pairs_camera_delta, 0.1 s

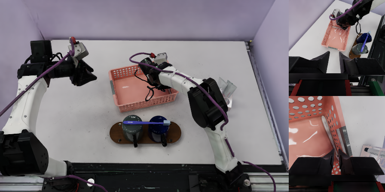R 115 -54 1088, 37 -11 92, 92 -11 -39, 16. L -197 -87 858, 80 -16 57, 48 75 -46, 34. Camera 952, -1 -52 -86

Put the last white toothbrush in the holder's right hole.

R: position x=-1 y=+7 z=+17 rotation rx=+0.5 ry=-0.2 rz=+1.4 grip=-1 | L: position x=+0 y=+0 z=+0 rotation rx=+0.0 ry=+0.0 rz=+0.0 grip=+1
